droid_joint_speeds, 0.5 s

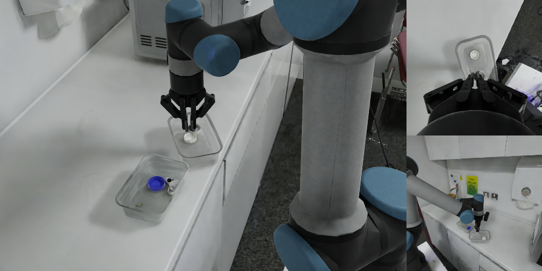R joints -217 -81 119 -127 -91 30, 456 -177 98, -2 0 -100, -91 -40 2, 7. Camera 79 621 786, 30 -71 -64, -92 -39 0

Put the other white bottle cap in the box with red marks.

[-0.02, 0.23, 0.11, -0.35, 0.01, -0.09, 1.00]
